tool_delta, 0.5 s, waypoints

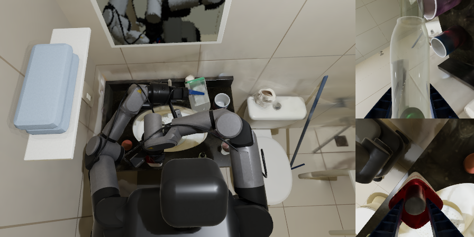R -126 995 208, -12 99 -10, -67 0 74, 38. L 81 869 462, 93 35 12, -37 84 40, 46. Camera 1106, -2 93 37, 100 2 0

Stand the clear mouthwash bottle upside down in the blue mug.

R501500507500500501515 L500500500500500500456
